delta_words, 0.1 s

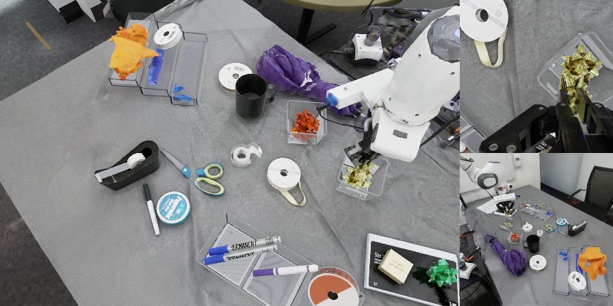R 286 637 307, 1 100 -2, 93 0 37, 15. Camera 777, 0 89 46, 100 0 0

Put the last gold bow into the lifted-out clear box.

R right 25 down 6 away 10 tipaway 1 tipleft 1 close 14
